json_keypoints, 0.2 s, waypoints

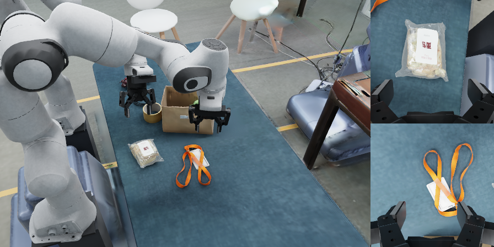R 502 -197 237, -1 0 -100, -93 37 0, 60. L 296 31 156, -13 -52 -85, -94 -22 28, 85. Camera 207 -906 1020, 20 68 -70, 96 -29 0
{"right": {"points": [502.8, -196.8, 357.2, 539.2, -211.5, 237.0, 465.2, -182.2, 237.4]}, "left": {"points": [311.5, 92.7, 258.1, 246.6, 19.5, 171.0, 344.9, 42.2, 142.0]}}

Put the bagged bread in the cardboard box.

{"right": {"points": [500.7, -219.8, 357.0, 537.5, -235.0, 236.9, 463.1, -205.7, 237.0]}, "left": {"points": [306.5, 67.7, 250.7, 247.1, -4.4, 159.0, 347.0, 17.5, 136.7]}}
